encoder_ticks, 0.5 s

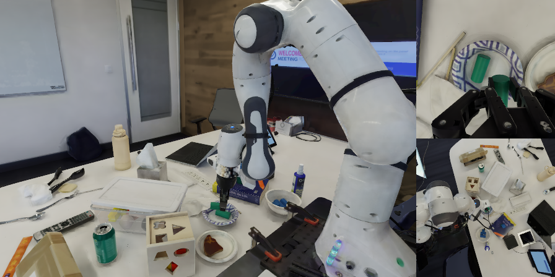R joints 11 40 -20 -141 -46 191 2, 441 -30 90, 12 -9 -99, -63 77 -15, 29. Camera -98 565 661, 69 -64 -34, -67 -74 2
2169,2501,1822,441,1521,4224,2074,29

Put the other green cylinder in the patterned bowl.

2252,2606,1770,490,1593,4267,2131,0
